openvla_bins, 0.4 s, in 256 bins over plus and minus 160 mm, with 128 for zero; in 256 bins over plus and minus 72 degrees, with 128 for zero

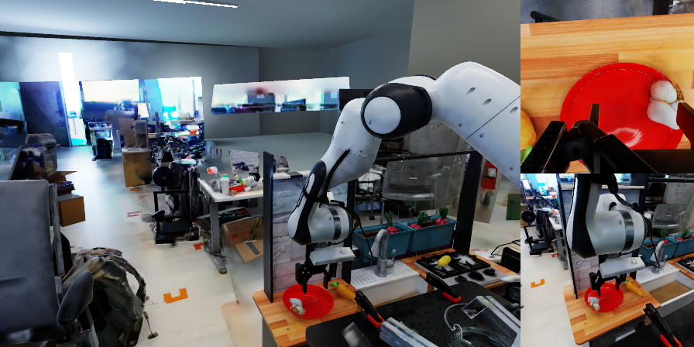R 185 389 1000, -1 97 22, -96 5 -29, 74. Camera 691, 0 -97 -24

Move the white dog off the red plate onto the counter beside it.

100 129 121 128 134 130 216
